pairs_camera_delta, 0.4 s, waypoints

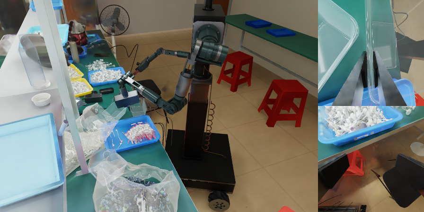R -207 -311 2052, -73 50 47, 15 -56 82, 80. L -193 17 1556, 10 53 84, 96 -27 6, 8. Base. Camera 954, 0 -83 -56

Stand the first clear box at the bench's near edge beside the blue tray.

R: position x=+0 y=+0 z=+0 | L: position x=+0 y=+7 z=+4 rotation rx=-0.6 ry=+0.0 rz=+0.0 grip=+15 | base forward=+0 left=+0 turn_left=+0.0
